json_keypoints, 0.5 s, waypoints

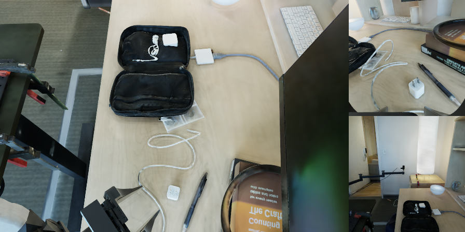R 515 -263 33, 76 58 -29, 57 -81 -14, 59. Camera 567 -324 542, 4 46 -89, 100 -7 1
{"arm": {"points": [423.9, -333.2, 67.5, 492.5, -231.2, 38.4, 537.6, -295.4, 27.2]}}

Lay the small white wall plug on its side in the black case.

{"arm": {"points": [472.2, -312.9, 67.4, 550.7, -215.5, 49.1, 593.3, -282.3, 48.0]}}
